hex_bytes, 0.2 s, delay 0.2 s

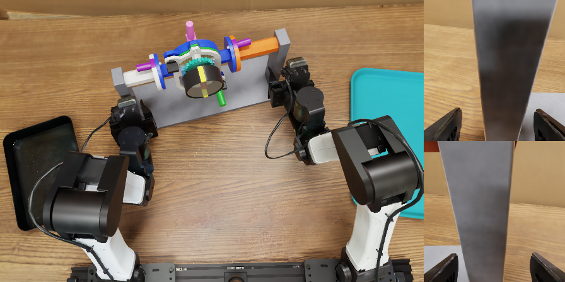R 157 805 474, -23 20 95, 97 0 24, 55. L -226 818 375, -27 26 93, 96 0 28, 55. Camera 908, -2 94 33, 100 2 0

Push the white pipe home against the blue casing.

806801802800800800673802807800800800800666
